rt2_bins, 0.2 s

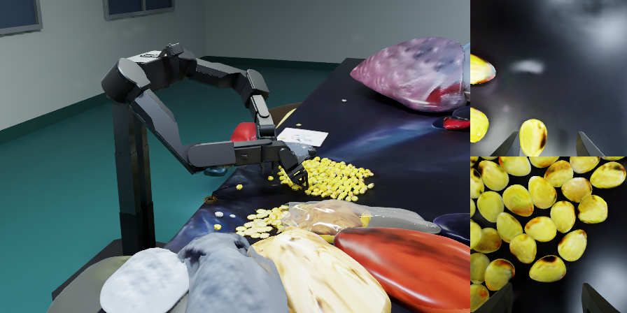R 595 57 46, 47 30 -83, 51 -86 -3, 45. L 429 142 40, 17 -30 -94, -87 -49 0, 37. Camera 951 -1663 790, -32 88 -34, 94 35 0

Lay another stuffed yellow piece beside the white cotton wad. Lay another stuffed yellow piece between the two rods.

0 128 129 128 128 128 129 138 128 128 128 128 128 128 157
